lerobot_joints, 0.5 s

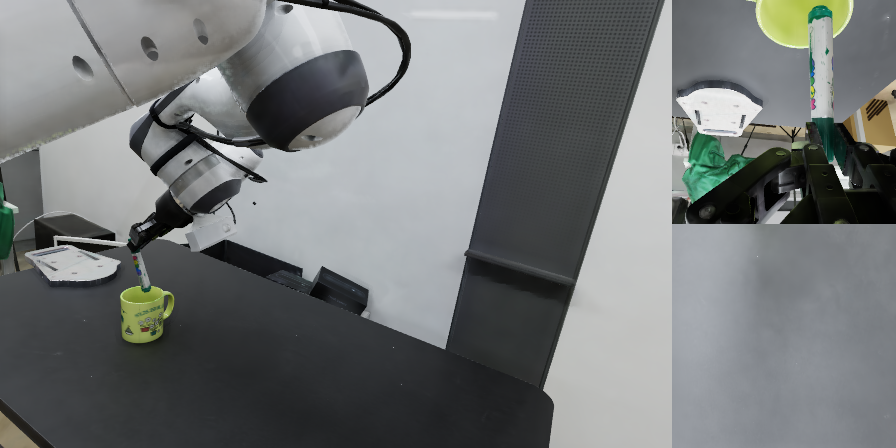R joints -38 61 63 -118 -14 152 -82, 519 356 214, -15 68 -72, -98 -20 1, 16. Camera -29 -363 549, 86 43 -28, 47 -87 13
{"j1.pos": -38.4, "j2.pos": 61.0, "j3.pos": 63.0, "j4.pos": -118.1, "j5.pos": -13.7, "j6.pos": 152.1, "j7.pos": -81.6, "grip.pos": 18}

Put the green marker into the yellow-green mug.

{"j1.pos": -32.6, "j2.pos": 68.3, "j3.pos": 56.8, "j4.pos": -113.1, "j5.pos": -14.9, "j6.pos": 156.1, "j7.pos": -86.0, "grip.pos": 0}
